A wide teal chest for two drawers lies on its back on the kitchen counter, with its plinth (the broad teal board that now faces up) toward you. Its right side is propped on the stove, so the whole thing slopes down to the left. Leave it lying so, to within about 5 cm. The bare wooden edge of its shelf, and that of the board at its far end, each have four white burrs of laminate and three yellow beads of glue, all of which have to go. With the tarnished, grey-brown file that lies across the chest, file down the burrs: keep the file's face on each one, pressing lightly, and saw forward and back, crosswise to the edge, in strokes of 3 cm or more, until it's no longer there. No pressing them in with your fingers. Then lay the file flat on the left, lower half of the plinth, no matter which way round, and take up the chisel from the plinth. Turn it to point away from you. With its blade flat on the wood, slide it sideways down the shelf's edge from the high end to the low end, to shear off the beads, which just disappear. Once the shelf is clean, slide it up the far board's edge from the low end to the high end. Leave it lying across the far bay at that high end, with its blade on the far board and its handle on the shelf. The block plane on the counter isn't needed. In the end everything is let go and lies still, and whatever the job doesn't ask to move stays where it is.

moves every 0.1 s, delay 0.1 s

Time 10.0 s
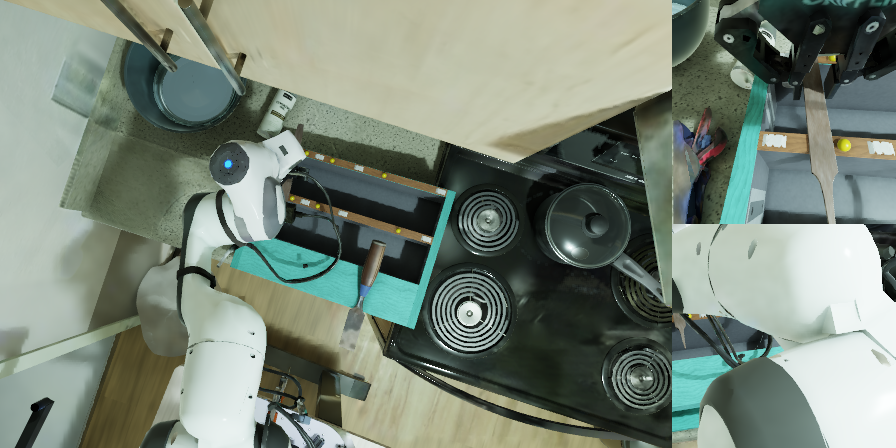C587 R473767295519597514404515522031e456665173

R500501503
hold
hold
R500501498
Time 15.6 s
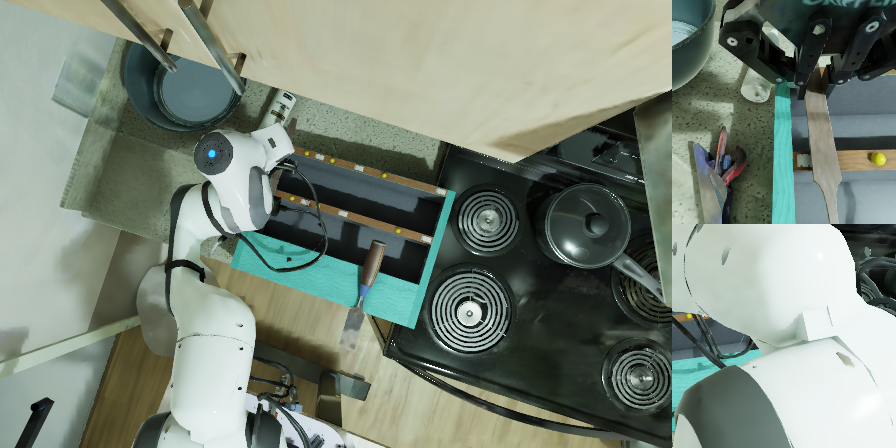C587 R467767299519597514406515530022e453667175

R491508467
R489504459
R491504464
R493504473
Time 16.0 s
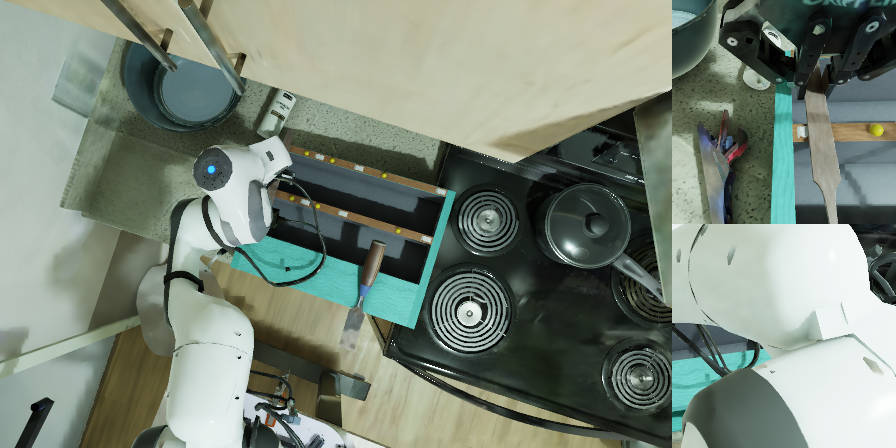C587 R465768291518597515405513529022e453663172

R500504498
R506504520
R511504538
R514505552
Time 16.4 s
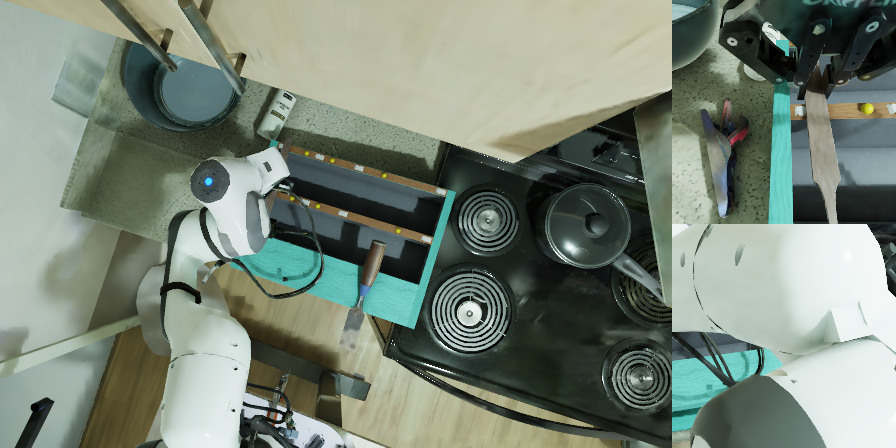C587 R465768290518597515405513530022e453662170

R512507546
R508509536
R504509525
R497507503
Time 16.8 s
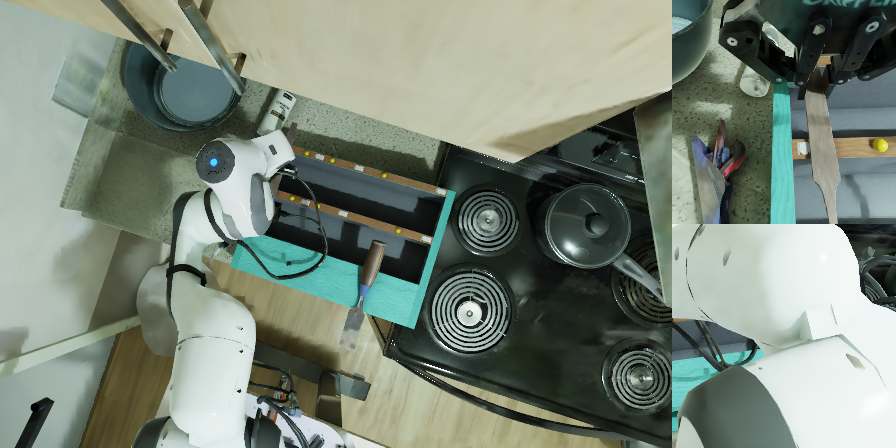C587 R467768299519597516406514531022e453667174

R492507485
R491506482
R487507469
R485507459
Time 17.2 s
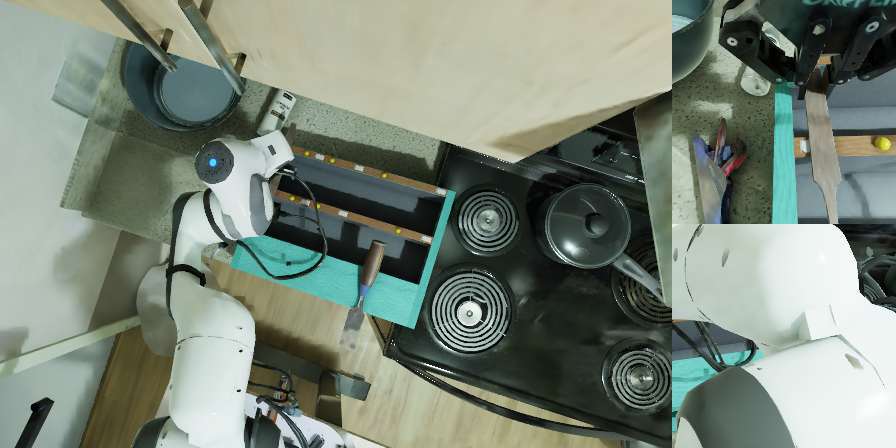C587 R466769296519597515406514530022e453665173

R488507464
R491507472
R494507482
R501507505
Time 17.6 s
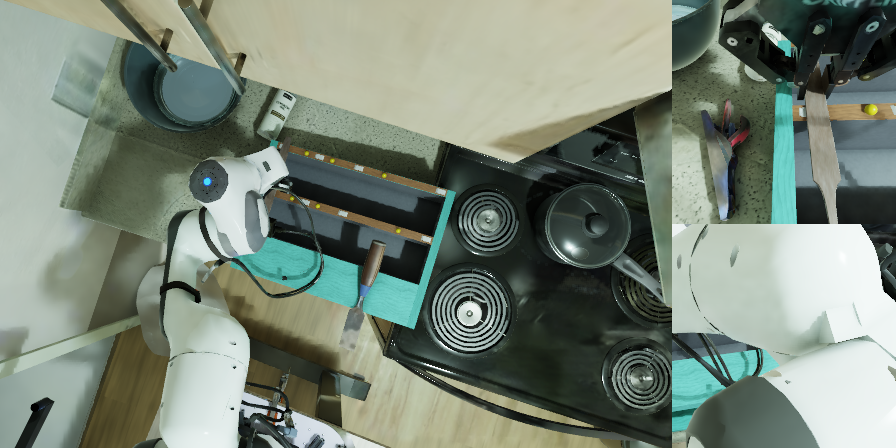C587 R463769288518597515405513529022e452660169

R508508524
R509507527
R513508540
R515508549
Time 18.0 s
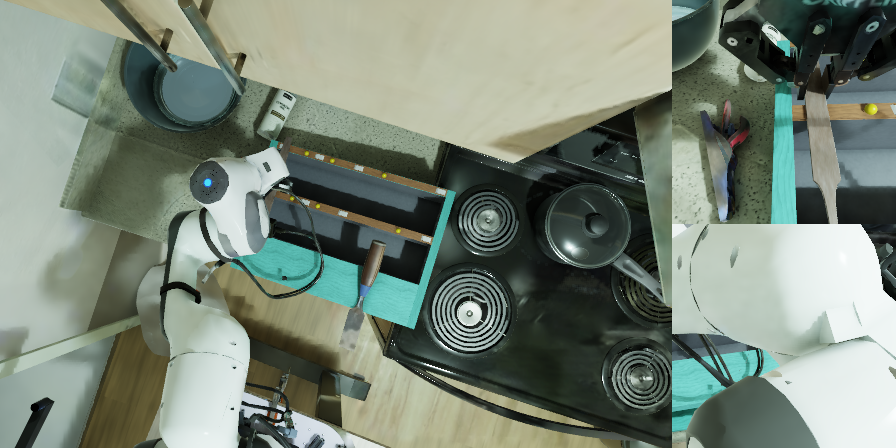C587 R464769291519597516406513530022e452662171

R513508544
R509509535
R506510525
R500510503
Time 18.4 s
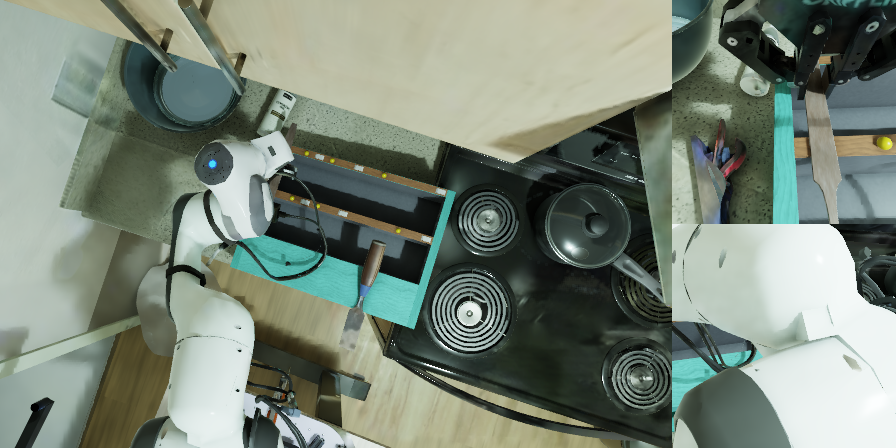C587 R467769299520597516406514531022e453667174

R494510485
R494510482
R489511469
R486511458
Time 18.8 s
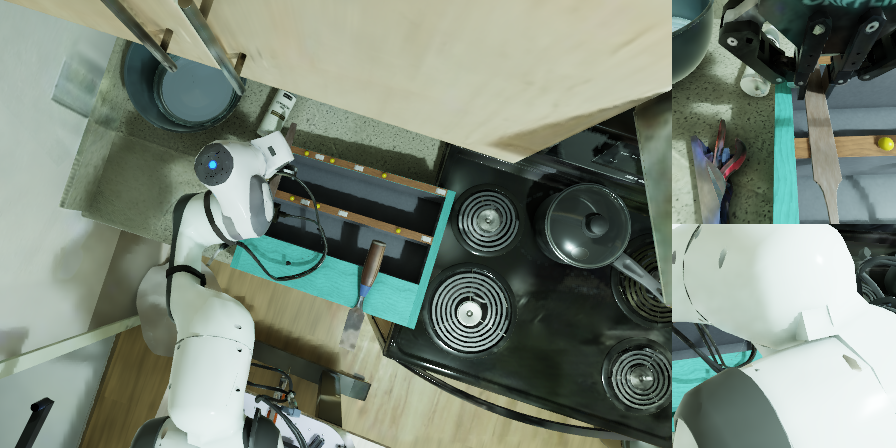C587 R466769297520597517406514531022e452665173

R487511461
R489501470
R493492481
R496477490
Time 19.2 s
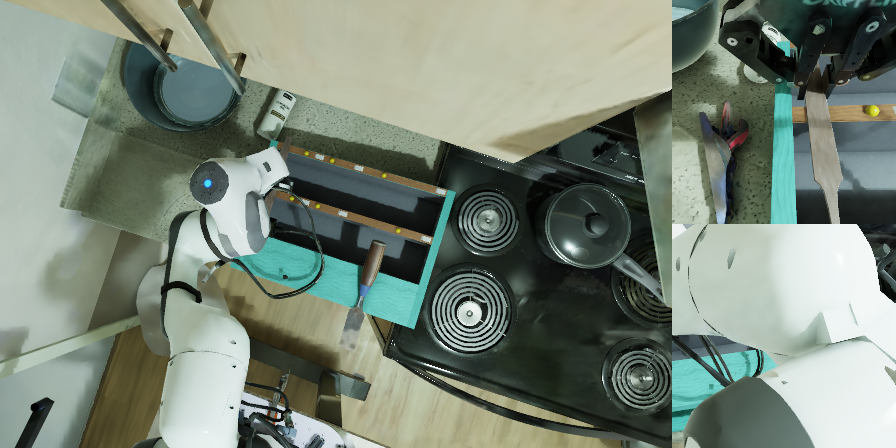C587 R464769288519597516405514530022e452660169

R499463497
R514462500
R527467501
R535477503
